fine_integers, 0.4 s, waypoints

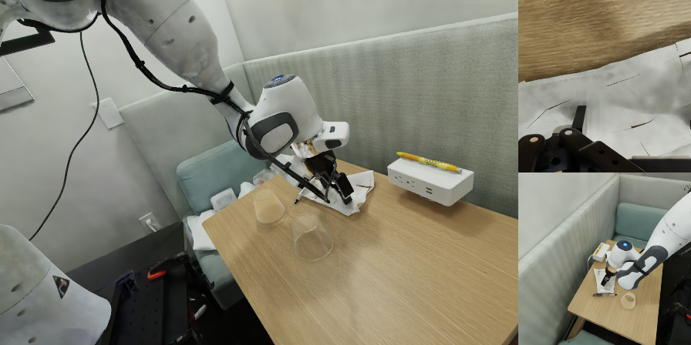R 607 119 7, 18 1 -98, -3 100 0, 88. Camera 364 -385 447, 12 87 -47, 89 -31 -34
60741,11925,739,-490,29572,116,8820

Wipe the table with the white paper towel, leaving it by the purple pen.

60472,17304,-261,1,29679,-53,8820
